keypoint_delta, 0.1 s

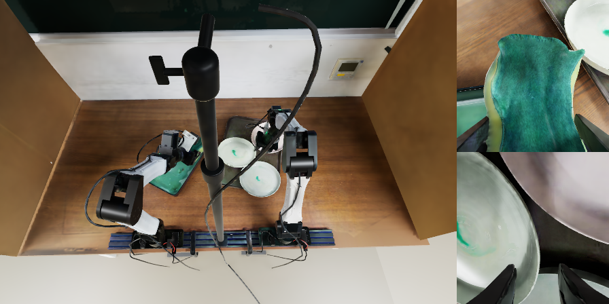R 139 938 552, -35 93 -8, 92 33 -21, 29. L -156 897 526, 41 70 58, 82 0 -58, 60. Camera 1000, 0 87 50, 100 0 0

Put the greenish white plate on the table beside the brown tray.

R493527497497500491506500487 L500500500468500523533500477
